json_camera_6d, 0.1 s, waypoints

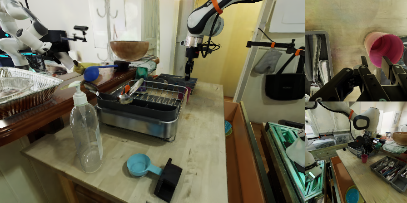R 201 -135 849, -10 94 33, -37 28 -89, 30. Camera 387, 3 -89 -45
{"arm": {"position": [0.201, -0.135, 0.849], "rotation": [0.923, 0.211, -0.322, -0.372, 0.275, -0.887], "gripper": 0.030}}

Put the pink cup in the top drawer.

{"arm": {"position": [0.201, -0.135, 0.851], "rotation": [0.921, 0.212, -0.327, -0.377, 0.273, -0.885], "gripper": 0.030}}
